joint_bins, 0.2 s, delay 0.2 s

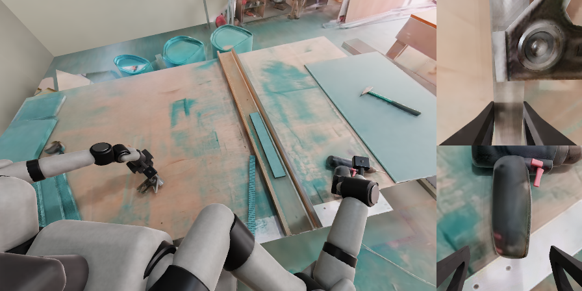R joints 31 55 58 -109 20 70 -38, 278 -641 82, 39 -29 -87, -27 -94 19, 78. L joints -39 72 -66 -123 -33 8 -64, 332 201 37, -1 -1 -100, -79 62 1, 26. Camera 41 -221 733, 53 12 -84, 8 -99 -9

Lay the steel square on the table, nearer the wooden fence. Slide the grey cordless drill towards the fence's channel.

124 131 126 137 131 126 123 227 128 125 125 124 125 132 125 35
